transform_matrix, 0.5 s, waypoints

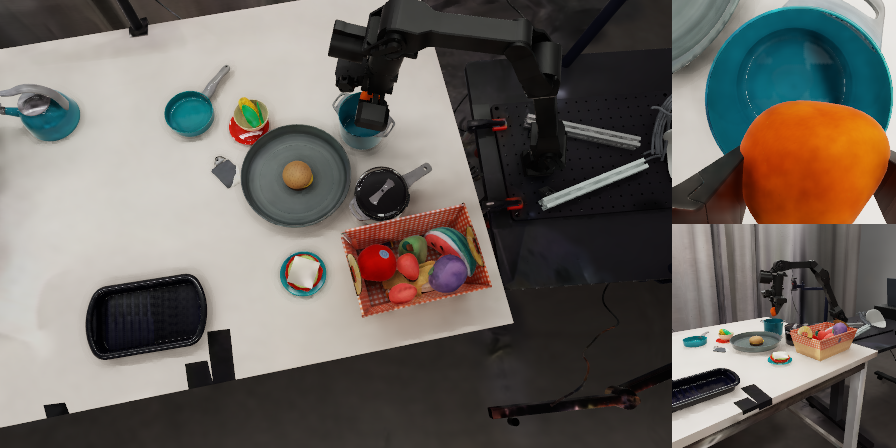R 400 -101 133, 10 -2 -99, -24 -97 0, 47. Camera 505 374 954, -1 -26 -97, -100 7 0
matrix: 0.965 -0.241 0.100 0.400 -0.240 -0.971 -0.023 -0.101 0.102 -0.001 -0.995 0.133; gripper: 0.047

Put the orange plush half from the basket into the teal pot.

matrix: 0.970 -0.242 0.011 0.414 -0.242 -0.970 -0.002 -0.102 0.011 -0.001 -1.000 0.063; gripper: 0.040
